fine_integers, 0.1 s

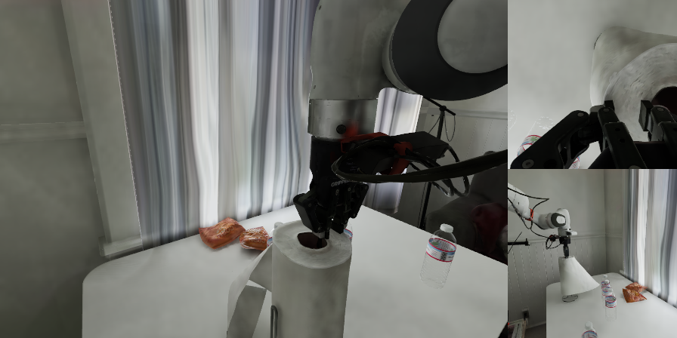R 393 326 324, -2 -3 -100, 9 100 -3, 26. Camera 185 624 547, 78 -55 -30, -58 -82 2
39272,32579,32380,-1365,-31193,466,2639

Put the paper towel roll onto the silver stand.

39109,32127,29294,-1377,-31331,90,7
